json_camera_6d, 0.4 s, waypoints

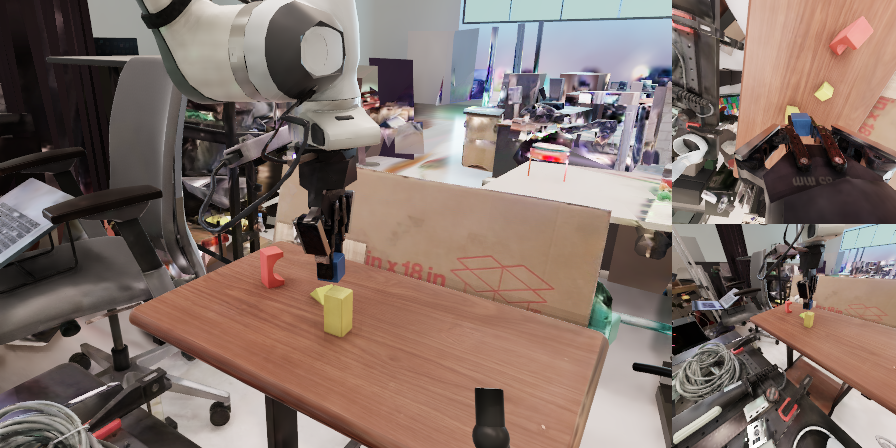R -8 55 648, 3 94 35, 36 -33 87, 30. Camera 369, 0 -94 -34
{"arm": {"position": [-0.008, 0.055, 0.648], "rotation": [-0.934, -0.098, 0.344, 0.356, -0.334, 0.873], "gripper": 0.030}}

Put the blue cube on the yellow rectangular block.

{"arm": {"position": [0.002, 0.054, 0.637], "rotation": [-0.895, -0.155, 0.419, 0.447, -0.302, 0.842], "gripper": 0.000}}
